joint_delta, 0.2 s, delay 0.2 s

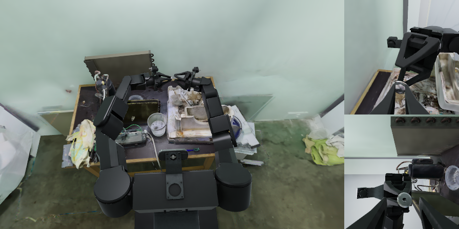R joints -46 9 17 -62 -108 -15 58, 623 -40 268, 36 93 0, 1 -1 -100, 43. L joints 68 -15 -58 36 51 -63 -1, 620 -1 269, 20 -97 -14, -98 -20 0, 12. Camera -119 -3 1198, 48 0 -88, -4 -100 -2

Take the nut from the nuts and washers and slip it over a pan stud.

R500483506506506503488501 L500500500500500500500488
